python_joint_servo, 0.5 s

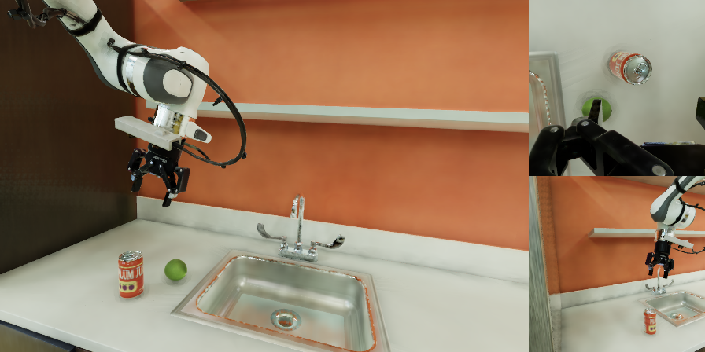R joints 6 -15 -5 -138 16 116 -11, 422 64 254, -11 26 -96, -1 96 27, 83. Camera -72 -363 427, 95 28 -17, 29 -95 6
arm.servo_j([0.097, -0.268, -0.086, -2.411, 0.278, 2.028, -0.183])
arm.gripper.move(0.083)

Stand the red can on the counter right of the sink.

arm.servo_j([0.121, -0.248, 0.018, -2.530, 0.194, 2.242, -0.090])
arm.gripper.move(0.084)
